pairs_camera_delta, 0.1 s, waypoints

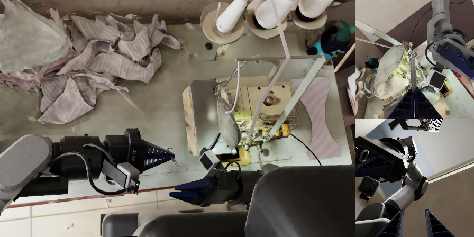R -6 168 785, -90 -12 -42, -40 62 67, 28. L -16 83 741, 93 5 35, -17 93 33, 3. Camera 1012, 20 -18 -96

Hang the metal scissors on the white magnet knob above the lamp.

R: position x=+1 y=+0 z=+0 rotation rx=+0.6 ry=+0.5 rz=+0.4 grip=+1 | L: position x=+19 y=-19 z=-18 rotation rx=-9.3 ry=+2.0 rz=-5.3 grip=-3
